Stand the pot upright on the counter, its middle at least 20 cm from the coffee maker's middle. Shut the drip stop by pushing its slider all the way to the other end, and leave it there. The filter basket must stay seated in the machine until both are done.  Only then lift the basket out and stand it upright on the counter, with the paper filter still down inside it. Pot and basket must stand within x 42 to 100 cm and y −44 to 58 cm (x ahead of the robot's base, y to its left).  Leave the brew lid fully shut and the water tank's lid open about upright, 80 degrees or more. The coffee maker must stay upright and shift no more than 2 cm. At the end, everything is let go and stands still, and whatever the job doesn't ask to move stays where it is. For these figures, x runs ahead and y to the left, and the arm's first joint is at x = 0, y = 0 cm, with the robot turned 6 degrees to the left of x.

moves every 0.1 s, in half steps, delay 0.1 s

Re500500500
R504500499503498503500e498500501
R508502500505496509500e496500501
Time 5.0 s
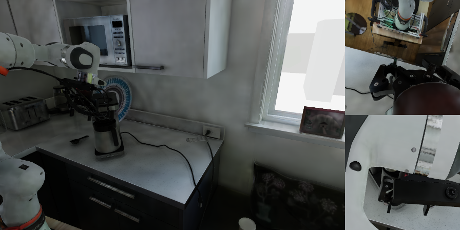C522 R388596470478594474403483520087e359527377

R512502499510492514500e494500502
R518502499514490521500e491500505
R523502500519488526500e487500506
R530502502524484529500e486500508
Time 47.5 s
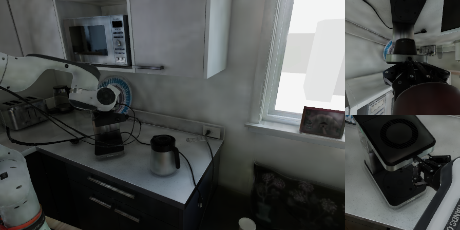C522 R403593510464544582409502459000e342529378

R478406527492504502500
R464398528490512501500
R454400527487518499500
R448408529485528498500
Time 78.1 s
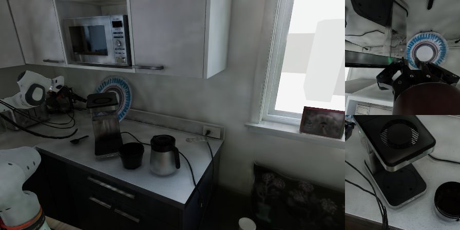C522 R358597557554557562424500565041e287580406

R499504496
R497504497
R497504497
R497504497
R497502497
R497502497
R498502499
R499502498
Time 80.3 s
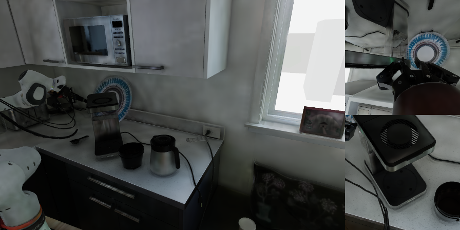C522 R360598556553559561425499566041e288578406

R508468514
R511464516
R514462515
R519458516
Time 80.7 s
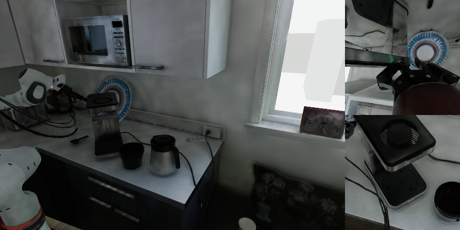C522 R360595556553558562425498566041e288577406

R522454519
R526450518
R528446517
R528444511
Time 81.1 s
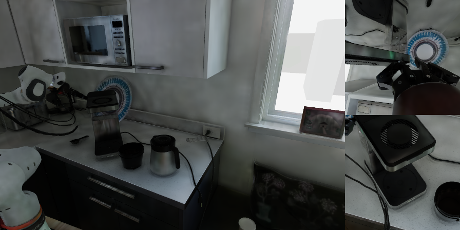C522 R360592557552559562425498566041e289575406

R528442505500500494500
R528446496500500494500
R528452490500500494500
R525462491500500494500
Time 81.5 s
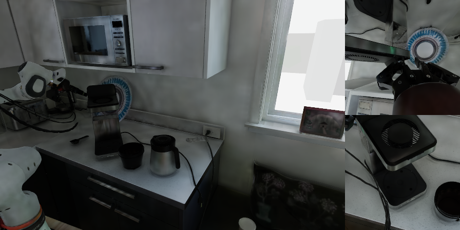C522 R362586556552559562425497566041e290574407

R521472494498498494500
R520482497498498494500
R512490499
R508492500
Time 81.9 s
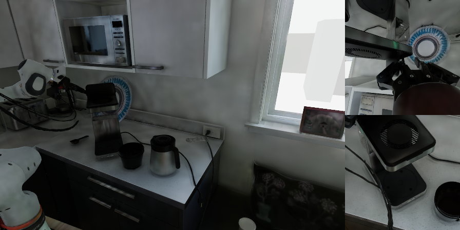C522 R363584556553558562425498566041e290573406

R506492500
R506492500
R506492500
R504494501
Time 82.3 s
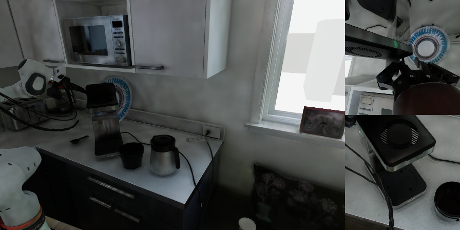C522 R364583555553558562424500565041e290573407

R505496503
hold
hold
hold
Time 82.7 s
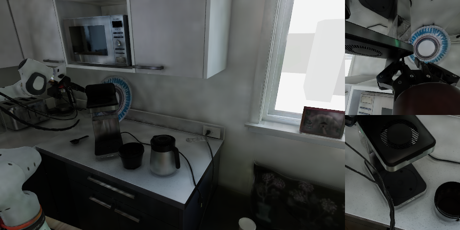C522 R365583555553558562424500565041e290573407

R497500503
R476496496
R456492491
R438488484
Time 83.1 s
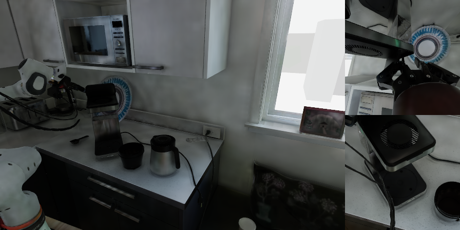C522 R364583556553557562424500565041e290573406

R427484474
R428476457
R439472444
R452470438502506499500
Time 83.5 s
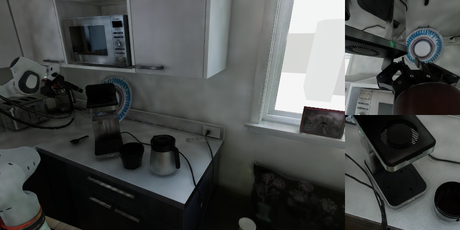C522 R353579552551558563422500563041e288575401

R474482449502508499500
R483488453500508500500
R490492457500508500500
R491490459500508500500
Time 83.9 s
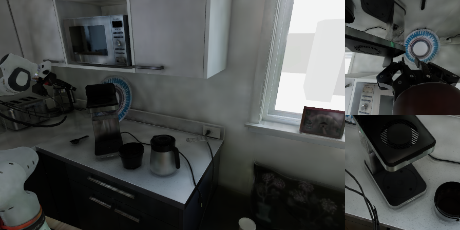C522 R349576547552558563422501563041e287576396

R489490461502508499500
R488494464502508501500
R489496466502506501500
R491496465502506499500
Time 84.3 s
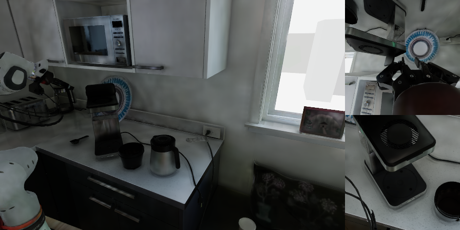C522 R347574544552558563423500563041e286577393

R493496467502506499500
R493496467500506500500
R496500472501508502500
R498502478501508502500
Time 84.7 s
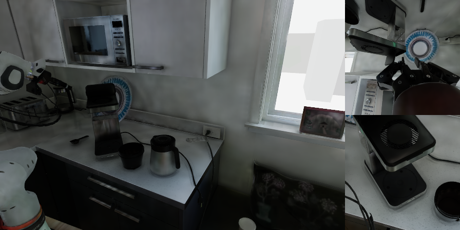C522 R346573542552558563423501563041e286577392

R501504481502506501500
R502504483502506499500
R500504484502506499500
R500502484502506499500
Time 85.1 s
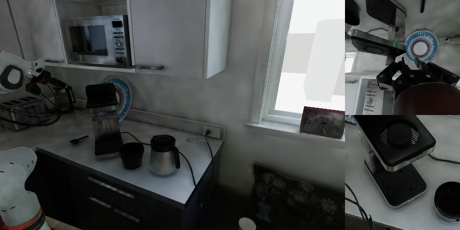C522 R346573541552558563423500564041e286578391

R498502486
R499502490
R500502494
hold
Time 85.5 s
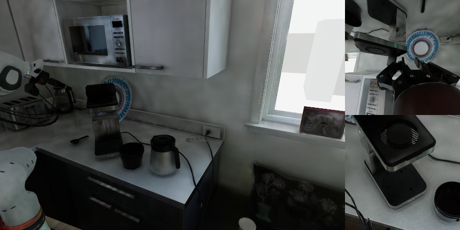C522 R346573539554557562424500565041e285578390

hold
hold
hold
hold
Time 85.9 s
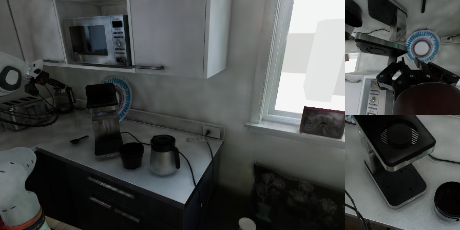C522 R346573539554557562425500566041e285579389

hold
hold
hold
hold
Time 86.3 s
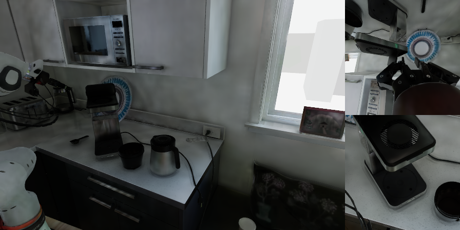C522 R346573539554557562425500566041e285579389

hold
hold
hold
hold
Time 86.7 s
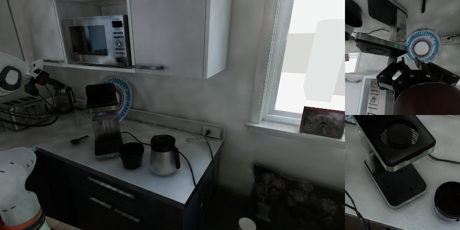C522 R346573539554557562425500566041e285579389

hold
hold
hold
hold
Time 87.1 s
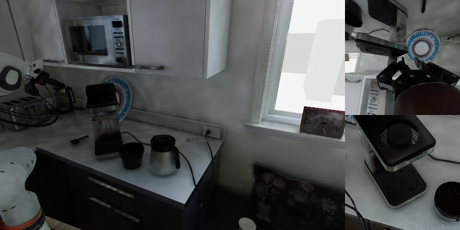C522 R346573539554557562425500566041e285579389

done
